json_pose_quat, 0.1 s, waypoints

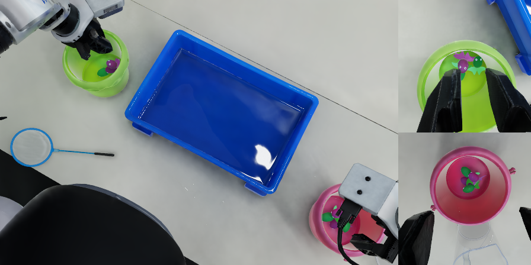R 237 -259 163, 1 11 -99, 99 -16 -1, 79. L 326 244 124, 27 -23 -94, -55 -83 5, 25. Camera 111 -44 744, 22 11 -97, 44 -90 0
{"right": {"position": [0.237, -0.259, 0.163], "rotation": [0.039, -0.762, -0.645, -0.041], "gripper": 0.079}, "left": {"position": [0.326, 0.244, 0.124], "rotation": [0.073, 0.943, -0.280, 0.163], "gripper": 0.025}}

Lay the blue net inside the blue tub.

{"right": {"rotation": [0.038, -0.762, -0.645, -0.043], "gripper": 0.080}, "left": {"position": [0.327, 0.244, 0.126], "rotation": [0.070, 0.943, -0.282, 0.163], "gripper": 0.026}}
